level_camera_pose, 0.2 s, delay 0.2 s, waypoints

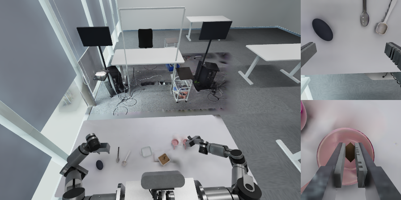R 387 1279 629, -25 85 47, 86 -3 51, 10. L -409 1083 424, 3 100 2, 100 -3 3, 78. Camera 1345, -1 72 70, 100 1 0
R597820407475585547586497551010 L398771356503600502600497503078

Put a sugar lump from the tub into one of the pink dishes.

R595829406478586545590500543000
